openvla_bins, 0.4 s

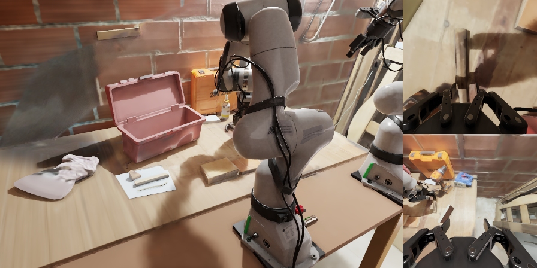R 653 -332 1125, -24 57 79, 89 -21 41, 90. L 206 -22 1312, 0 89 46, -74 31 -60, 56. Camera 633, 0 -88 -48

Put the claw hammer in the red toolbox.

128 128 128 128 128 128 255 128 129 128 128 128 128 158
